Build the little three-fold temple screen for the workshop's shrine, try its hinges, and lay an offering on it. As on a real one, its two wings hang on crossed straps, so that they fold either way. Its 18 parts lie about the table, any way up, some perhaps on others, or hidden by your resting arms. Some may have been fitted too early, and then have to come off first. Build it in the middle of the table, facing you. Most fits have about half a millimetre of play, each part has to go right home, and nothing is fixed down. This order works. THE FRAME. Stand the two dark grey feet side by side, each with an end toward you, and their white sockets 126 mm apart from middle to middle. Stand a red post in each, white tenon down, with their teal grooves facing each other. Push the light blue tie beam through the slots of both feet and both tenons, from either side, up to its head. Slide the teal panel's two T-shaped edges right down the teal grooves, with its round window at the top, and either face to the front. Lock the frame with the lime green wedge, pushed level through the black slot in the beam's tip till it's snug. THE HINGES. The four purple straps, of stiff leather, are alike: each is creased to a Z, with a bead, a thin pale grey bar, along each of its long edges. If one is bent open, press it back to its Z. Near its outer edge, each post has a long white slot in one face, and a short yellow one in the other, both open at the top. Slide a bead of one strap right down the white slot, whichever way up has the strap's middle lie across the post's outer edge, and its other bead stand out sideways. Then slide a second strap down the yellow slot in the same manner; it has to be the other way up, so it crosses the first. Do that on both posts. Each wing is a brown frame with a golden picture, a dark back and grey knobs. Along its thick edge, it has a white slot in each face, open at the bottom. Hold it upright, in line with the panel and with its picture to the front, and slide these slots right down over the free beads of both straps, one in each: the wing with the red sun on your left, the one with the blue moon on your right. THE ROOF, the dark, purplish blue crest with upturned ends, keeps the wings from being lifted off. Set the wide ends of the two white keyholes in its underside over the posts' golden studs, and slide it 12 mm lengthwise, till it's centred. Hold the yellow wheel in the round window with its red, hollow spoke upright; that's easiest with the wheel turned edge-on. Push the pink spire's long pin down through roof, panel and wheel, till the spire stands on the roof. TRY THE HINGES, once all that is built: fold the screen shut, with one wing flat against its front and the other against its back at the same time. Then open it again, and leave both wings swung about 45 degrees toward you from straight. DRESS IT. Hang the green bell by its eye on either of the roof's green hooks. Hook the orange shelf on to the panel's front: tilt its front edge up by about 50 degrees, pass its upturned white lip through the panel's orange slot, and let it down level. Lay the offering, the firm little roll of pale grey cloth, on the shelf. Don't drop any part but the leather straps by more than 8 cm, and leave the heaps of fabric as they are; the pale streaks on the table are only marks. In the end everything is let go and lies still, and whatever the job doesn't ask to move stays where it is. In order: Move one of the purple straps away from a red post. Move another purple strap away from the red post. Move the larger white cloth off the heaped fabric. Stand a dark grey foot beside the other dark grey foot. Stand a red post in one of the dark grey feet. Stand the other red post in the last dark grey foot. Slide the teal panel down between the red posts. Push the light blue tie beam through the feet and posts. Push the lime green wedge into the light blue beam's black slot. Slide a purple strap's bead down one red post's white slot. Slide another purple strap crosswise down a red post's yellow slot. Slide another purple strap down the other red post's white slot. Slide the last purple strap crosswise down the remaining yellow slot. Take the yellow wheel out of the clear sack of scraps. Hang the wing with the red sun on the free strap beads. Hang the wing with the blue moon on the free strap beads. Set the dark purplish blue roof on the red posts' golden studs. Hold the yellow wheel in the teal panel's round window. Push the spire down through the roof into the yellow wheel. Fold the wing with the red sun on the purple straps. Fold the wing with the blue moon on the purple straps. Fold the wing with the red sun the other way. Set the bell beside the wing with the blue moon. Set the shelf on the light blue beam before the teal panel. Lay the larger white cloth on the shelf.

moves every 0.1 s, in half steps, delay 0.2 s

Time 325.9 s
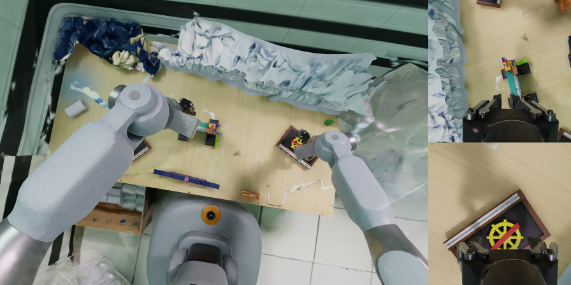C586 R591741264505600506471495596083e594611187 L482674283521597512458520412017e415573204

R499504502502500501460
R499500502502500501460
R500500500500500500460
R502500501500500500460
R502500501501500498460
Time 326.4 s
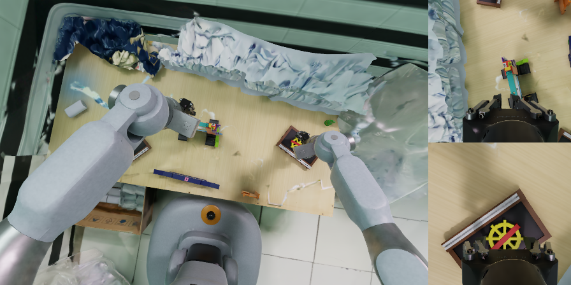C586 R590742265504600507471495596069e594612187 L482674283521597512458520412017e415573204

R500500500500500500460
hold
hold
hold
hold
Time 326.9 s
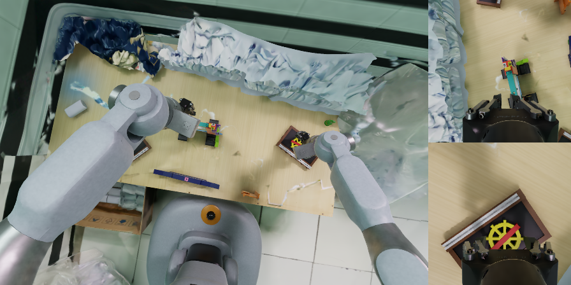C586 R590742265505600507471495595069e594610186 L482674283521597512458520412017e415573204

R501466503e501478492
R502390505e500434474
R501328507e502400453
R503346510e501414455
R500424504e499458476
R501484498
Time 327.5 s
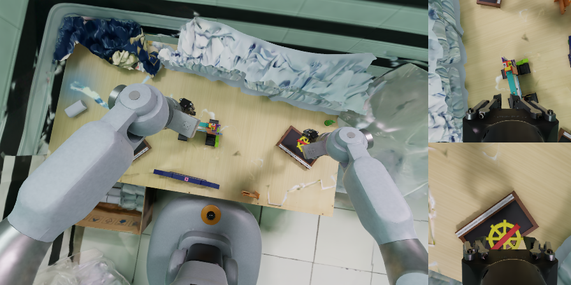C586 R590717265504600507471495596069e594601182 L482674283521597512458520412017e415573204

R500502494
hold
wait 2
R468514498499488497490e491502511
R383548491493456495490e466512540
R273590470487416495490e434528577
